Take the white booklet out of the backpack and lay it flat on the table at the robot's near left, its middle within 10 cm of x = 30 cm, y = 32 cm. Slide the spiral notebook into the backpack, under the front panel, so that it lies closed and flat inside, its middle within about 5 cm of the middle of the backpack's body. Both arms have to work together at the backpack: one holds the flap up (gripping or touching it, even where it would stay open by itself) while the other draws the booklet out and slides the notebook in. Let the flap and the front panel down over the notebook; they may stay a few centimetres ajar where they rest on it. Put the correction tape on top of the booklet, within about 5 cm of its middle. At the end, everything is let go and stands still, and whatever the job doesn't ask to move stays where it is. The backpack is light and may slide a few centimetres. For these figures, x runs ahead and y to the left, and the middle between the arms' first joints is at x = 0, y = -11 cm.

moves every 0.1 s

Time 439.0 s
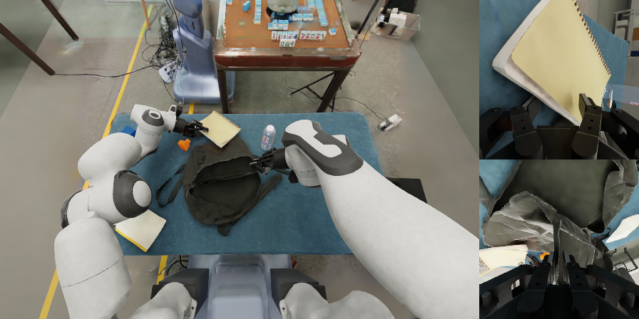C567 R511674319428567515455470416010e552559217 L454716380582558503558418501050e413624272

L501498501
L500498501
hold
hold
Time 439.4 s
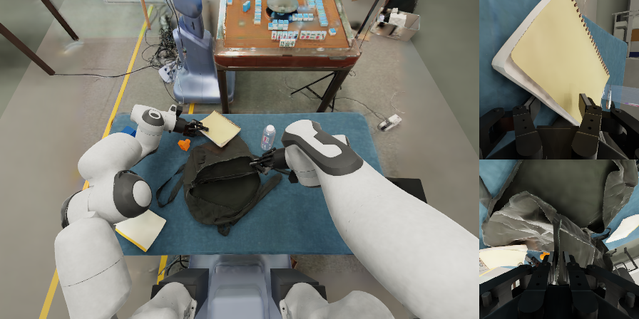C567 R511674319428567515455470416010e552559217 L454716380582557503557418501050e413624272

hold
hold
L497499499500500500490
L496499498500500500490
L494499498500500500471
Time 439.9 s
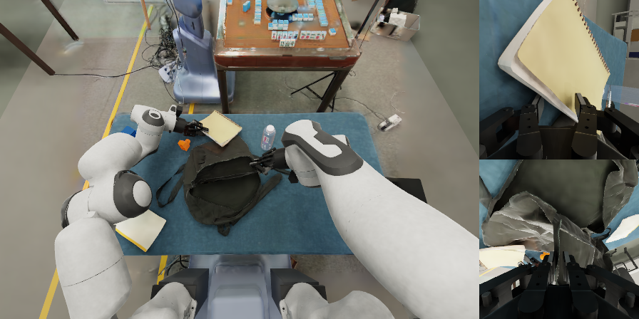C567 R511674319428567515455470416010e552559217 L454716380582557503557418502039e413624272

L492499498500500500480
L490499498500500500462
L488501497500501501475
L488502497500501501475
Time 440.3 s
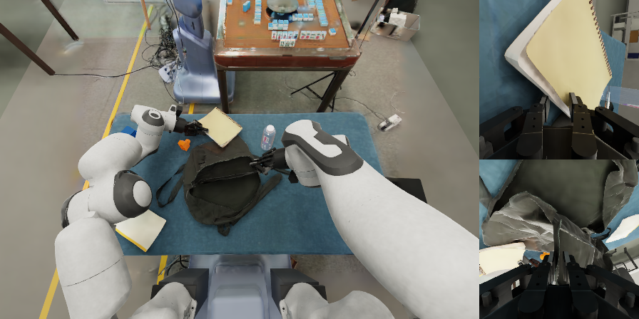C567 R511674319428567515455470416010e552559217 L454716381583556504556417502025e413624272

L488502497500501501475
L488502496
L488502496
L488502496
L489502496
L491502497
L495503497
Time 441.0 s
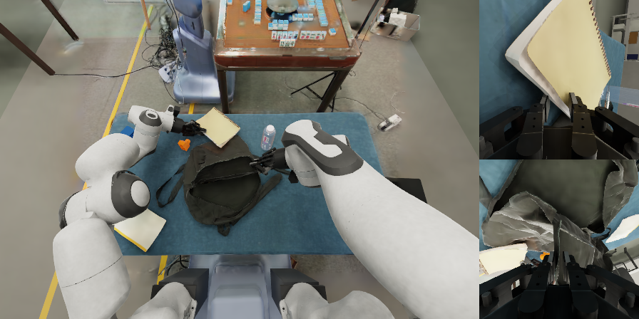C567 R511674319428567515455470416010e552559217 L451716380583556504556417503024e412624272

L499502498
L501502498
L502502498
L502502498
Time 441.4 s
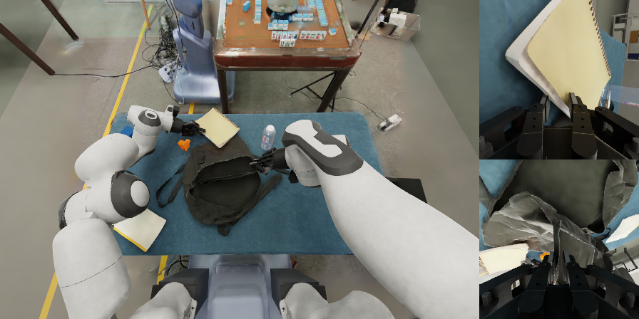C567 R511674319428567515455470416010e552559217 L451716380583556504556417502024e412624272

L502502498
L503502499
L503502499
L503502499
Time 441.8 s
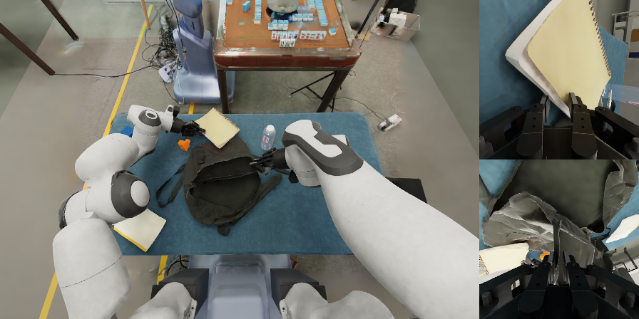C567 R511674319428567515455470416010e552559217 L451716380582557503557418501024e412624272

L503501499
L502501499
L502501500
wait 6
L500490500
L500480500
L500470500
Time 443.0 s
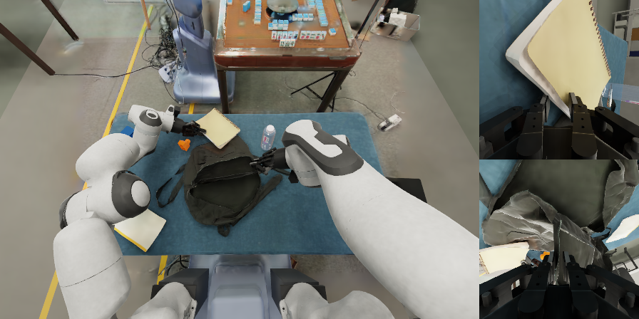C567 R511674319428567515455470416010e552559217 L451716380582557503557418501024e412624272

L500461500
L499452498
L498447495499499500477
L497436490498498500478
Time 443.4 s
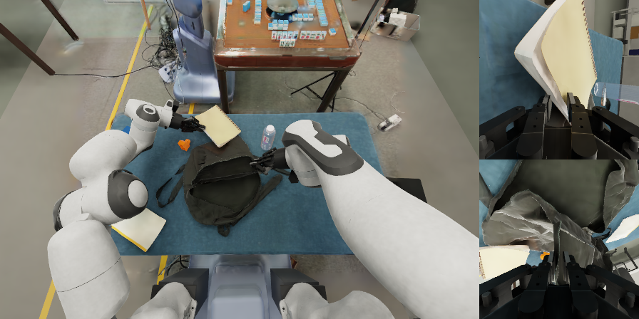C567 R511674319428567515455470416010e552559217 L452708381582557503557418498020e413620271

L496428486498498499480
L495425483497498499481
L494425481497497498483
L493443483497497498484
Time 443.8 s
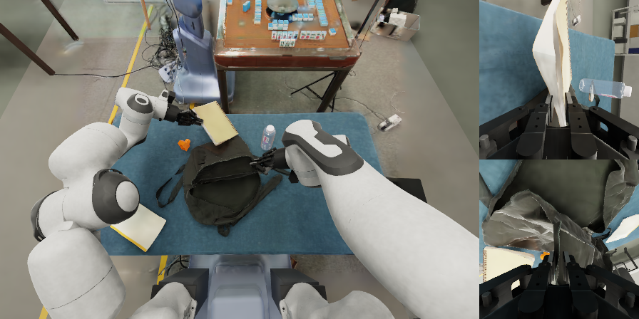C567 R511674319428567515455470416010e552559217 L452692380581558502558419498014e413608268

L494461486497497498485
L496476488497497497486
L498485491497497497486
L498486493497497497490
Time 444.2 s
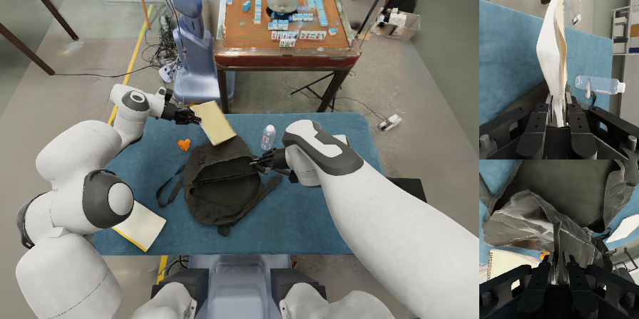C567 R511674319428567515455470416010e552559217 L452687377581559502559419498014e413603265

L497484495498497497490
L497482497499497497490
L499483498499497497490
L501488498500498497490
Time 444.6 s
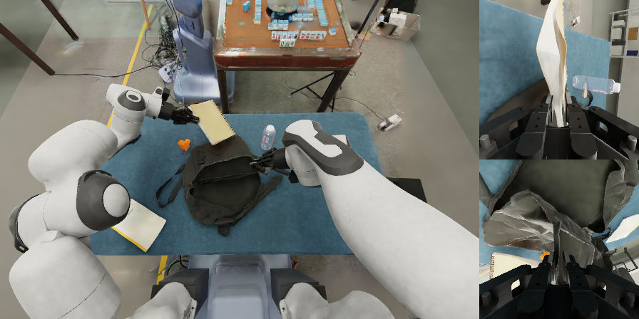C567 R511674319428567515455470416010e552559217 L450683377581558503558418501014e412601264

L503494499
L504500500
L503504501
L501504502
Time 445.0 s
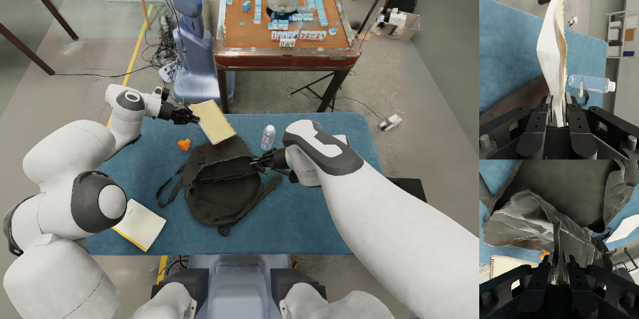C567 R511674319428567515455470416010e552559217 L451682375582556503556417502014e412599263

L500503504
L499502505
L499502505
L499502504
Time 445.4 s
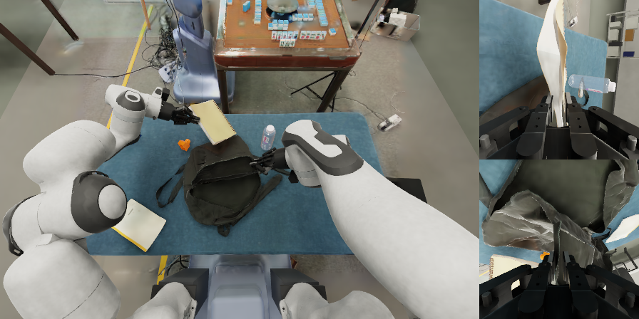C567 R511674319428567515455470416010e552559217 L451682375582557503557418502014e412599263

L499502504
L500502503
L500502503
L500501503
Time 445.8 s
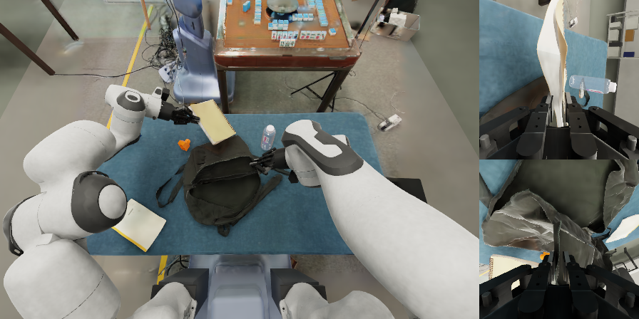C567 R511674319428567515455470416010e552559217 L451682376582557504557418501014e412599263

L500501503
hold
hold
hold
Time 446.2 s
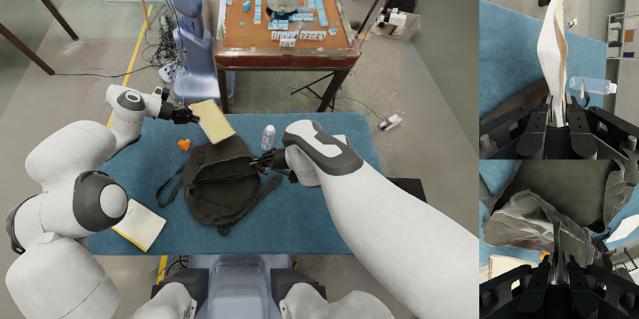C567 R511674319428567515455470416010e552559217 L451683377582556504556417501014e412600264

hold
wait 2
L500484495497499501490
L500467493495497501490
L499445489492494502490
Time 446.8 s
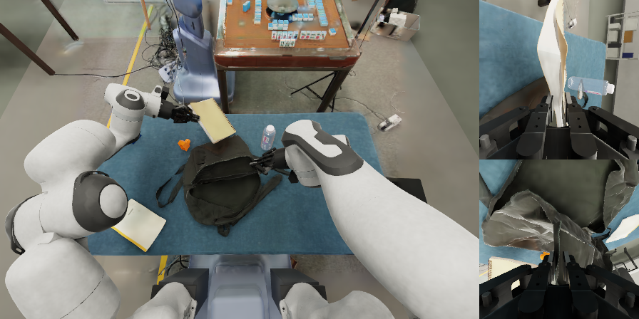C567 R511674319428567515455470416010e552559217 L451680377583556504556417503014e412598263

L499427485491491502490
L498417476489489503490
L497417467488489503490
L495425453486488504490
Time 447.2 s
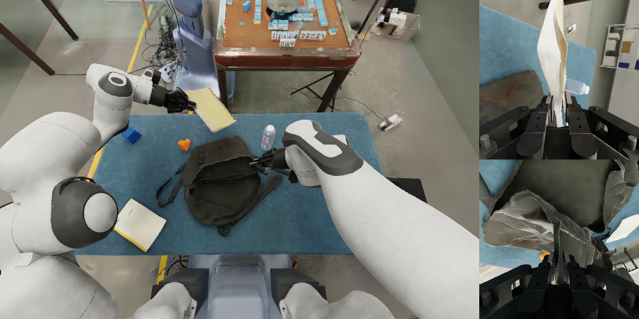C567 R511674319428567515455470416010e552559217 L452656376582557507556418514014e414587256

L494433443486487503490
L493443432485486503490
L493451424485485503490
L493469438488488503490
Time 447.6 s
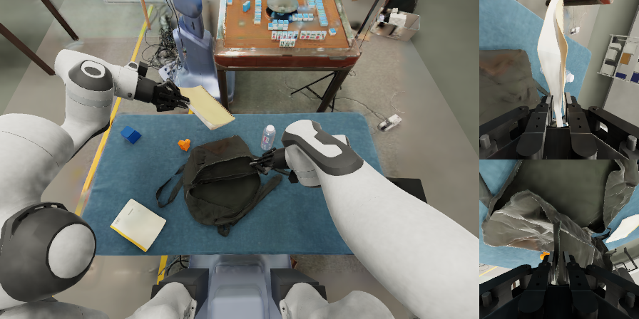C567 R511674319428567515455470416010e552559217 L451639365580559508555422528014e418574243

L494478441490489503490
L495484444490490502490
L496485444490490502490
L495488453492491501490
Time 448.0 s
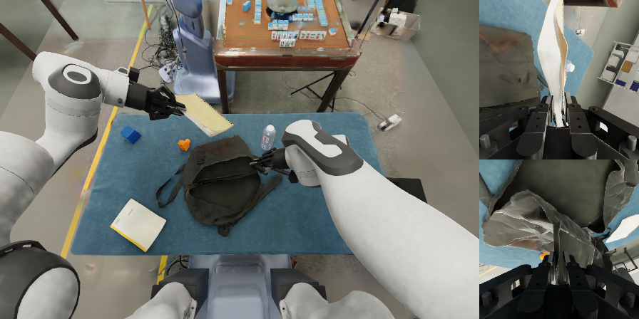C567 R511674319428567515455470416010e552559217 L451632350578562510554426540014e422564229

L496486451492491502490
L497485448492490502490
L497484442491490502490
L497487450493491501490
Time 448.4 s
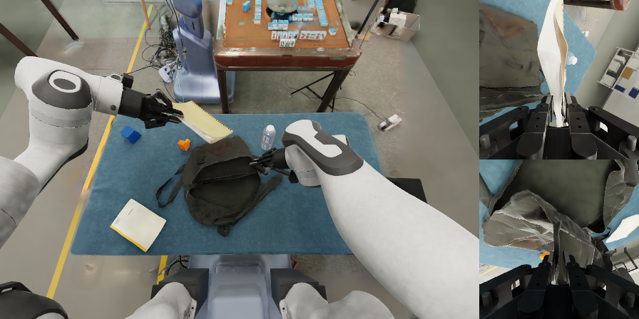C567 R511674319428567515455470416010e552559217 L451627340576564510553429547014e426559218

L499488448493491501490
L501490446492490501490
L503490441491489501490
L502493450493491501490
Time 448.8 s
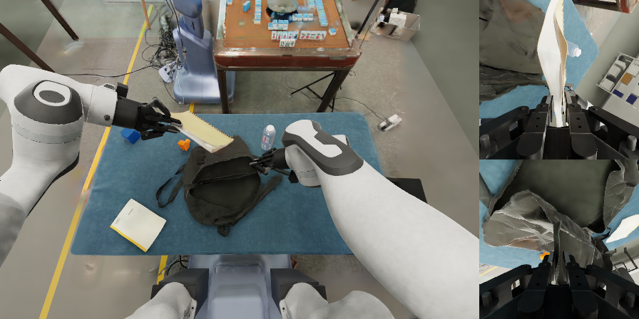C567 R511674319428567515455470416010e552559217 L452624328575565511550433555014e431556207

L504494448493490501490
L506496446493490501490
L508497442492489501490
L505499451494491501490
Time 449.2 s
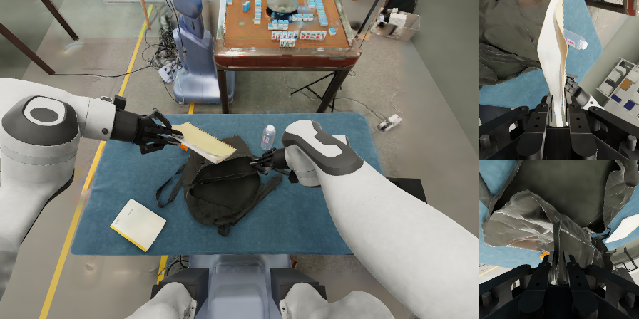C567 R511674319428567515455470416010e552559217 L455622317574567511547437562014e436556195

L508501450494491501490
L511503449494490501490
L514505445493490501490
L512505454494491502490
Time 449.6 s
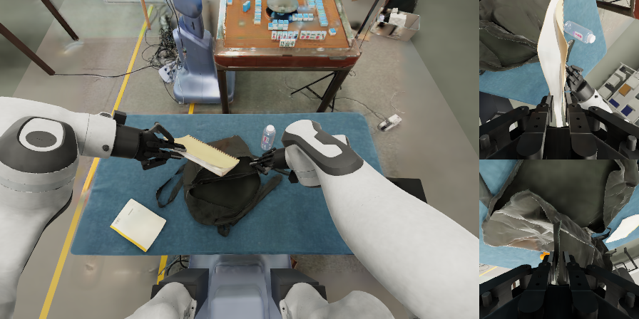C567 R511674319428567515455470416010e552559217 L458621307573567512544441567014e441556185

L515507453495491502490
L518509452495491502490
L521512448494491501490
L517511456495492501490
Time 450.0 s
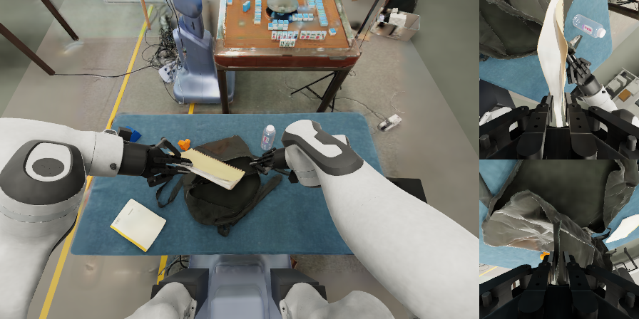C567 R511674319428567515455470416010e552559217 L463622297572569512541445572014e446559174

L517515456496491501490
L518518456496490501490
L520523453495490501490
L515520461496491502490
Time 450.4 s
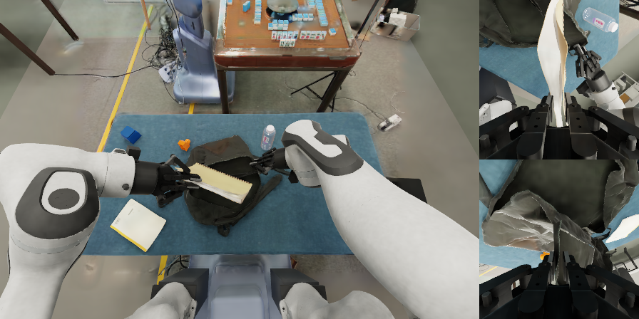C567 R511674319428567515455470416010e552559217 L470626285571570512537449577014e452564162

L513528466498490502490
L511535472499489501490
L511544475500488501490
L507538479500490501490
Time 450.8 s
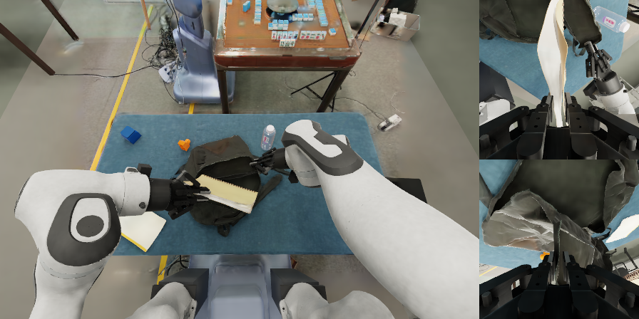C567 R511674319428567515455470416010e552559217 L475635279570570515533450580014e455570154

L503541484500491502490
L501543490501490501490
L500548494502490501490
L499541494502492501490
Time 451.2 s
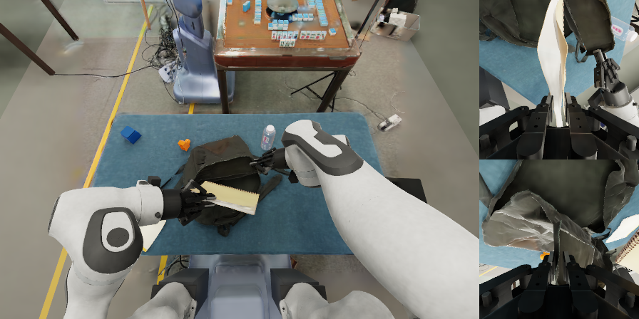C567 R511674319428567515455470416010e552559217 L477646278569570520527450582014e456572151

L498544494503493501490
L497543496503493501490
L497544497503493501490e501500501
L497543497502494501490e501496506
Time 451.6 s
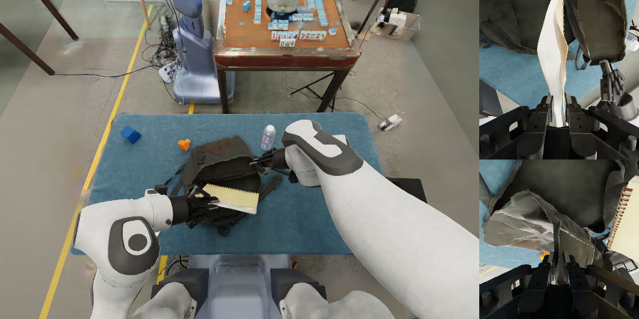C567 R511674319428567515455470416010e552559217 L478655278568569525522448582014e456572150

L495533497501496501490
L494528498500497501490
L494525499500497501490
L495524500500497501490
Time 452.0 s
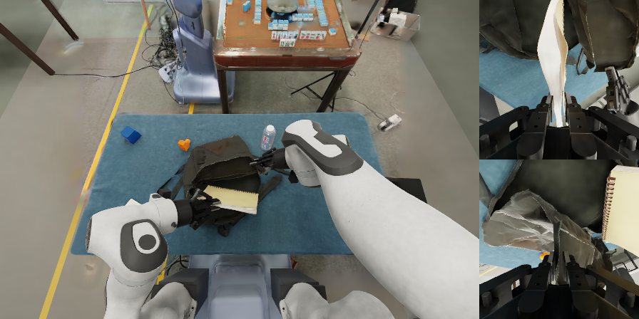C567 R511674319428567515455470416010e552559217 L479662278567568528520447582014e457571152

L495524499500497501490
L495522498500497501490
L495521497500497501490
L494520496
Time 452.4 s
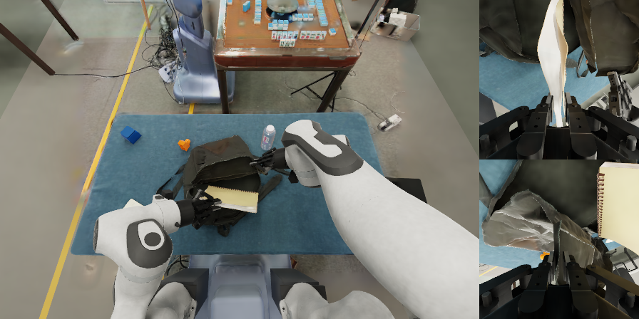C567 R511674319428567515455470416010e552559217 L479666278567568529518446582014e457569155

L494520496
L494518496
L494515496
L493513496
